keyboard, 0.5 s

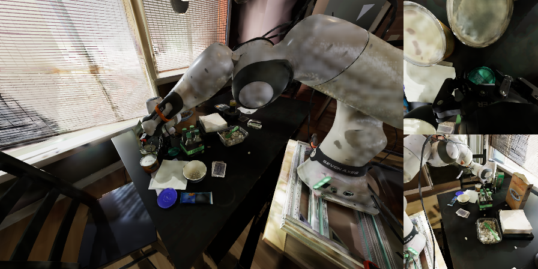R -232 529 541, 2 100 -2, -5 2 100, 88. Camera 541, -2 59 80, 100 4 0

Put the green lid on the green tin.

> f1 x1
